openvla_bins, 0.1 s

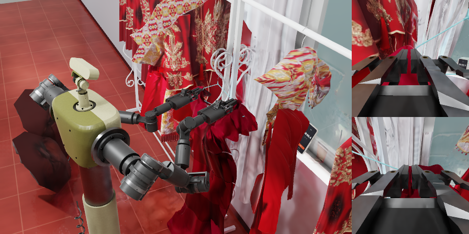R 290 -76 1951, 77 -40 50, 64 41 -65, 6. L 127 -148 2131, 76 -41 51, 64 38 -67, 6. Base. Camera 2298, 0 -83 -56

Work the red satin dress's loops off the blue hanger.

128 127 128 128 128 128 0 128 128 128 128 128 128 0 128 128 128
